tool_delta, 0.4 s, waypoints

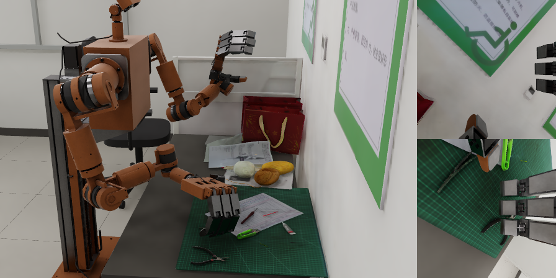R 45 829 1426, -1 100 -2, 26 2 97, 36, tips -135 -54 130, -135 -96 128, -113 -124 126, -90 -149 113. L 168 457 2171, 92 38 -8, 37 -92 -6, 121, tips -131 38 143, -217 178 106, -191 209 105, -162 233 93. Camera 866, 0 34 94, 100 0 0

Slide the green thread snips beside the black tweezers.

R473508498502502477507t500501501i493494502m492493502r493493502 L503501500500500500500t500500500i501499501m501499501r500500500
